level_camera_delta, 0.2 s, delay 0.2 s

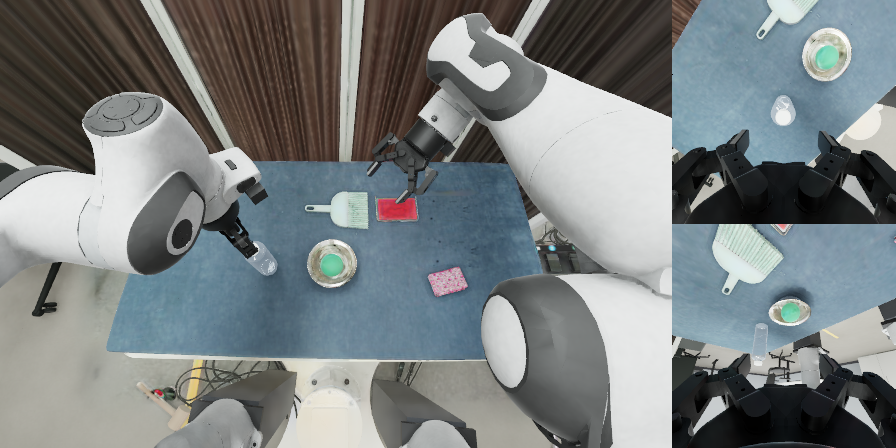R 106 555 322, -59 65 -49, 64 0 -77, 85. L -198 530 199, 1 100 0, 64 -1 -77, 85. Camera 800, 0 92 38, 100 1 0

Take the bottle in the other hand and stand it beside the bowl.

done
